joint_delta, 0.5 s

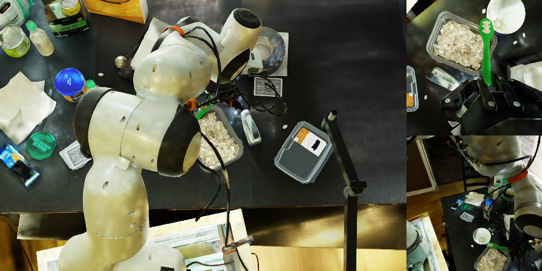R joints -20 27 -17 -118 17 126 2, 426 -288 121, -16 25 -95, 76 65 4, 23. Camera -74 -152 1450, 29 -6 -96, -22 -98 0

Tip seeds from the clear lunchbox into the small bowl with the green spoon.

R510439479389573567656477
